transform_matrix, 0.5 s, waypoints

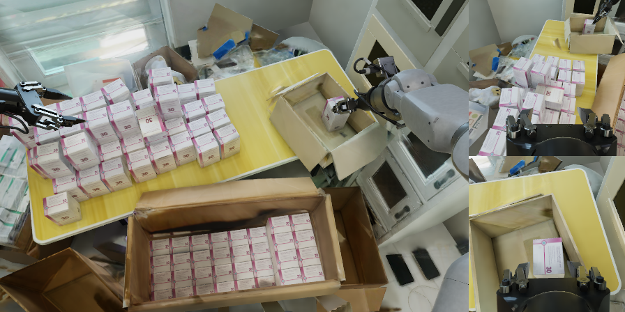R 724 -341 107, 46 19 -87, 23 -97 -9, 60. L 596 333 334, 36 -57 -74, -85 -53 0, 72. Camera 119 8 997, 46 -2 -89, -5 -100 0
right matrix: 0.860 0.226 0.457 0.724 0.153 -0.970 0.191 -0.341 0.486 -0.094 -0.869 0.107; gripper: 0.060
left matrix: 0.392 -0.849 0.356 0.596 -0.628 -0.529 -0.570 0.333 0.672 0.000 -0.740 0.334; gripper: 0.072

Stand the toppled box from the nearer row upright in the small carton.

right matrix: 0.863 0.225 0.453 0.724 0.157 -0.971 0.183 -0.341 0.481 -0.087 -0.872 0.150; gripper: 0.084
left matrix: 0.393 -0.848 0.356 0.596 -0.628 -0.530 -0.570 0.333 0.672 0.000 -0.741 0.334
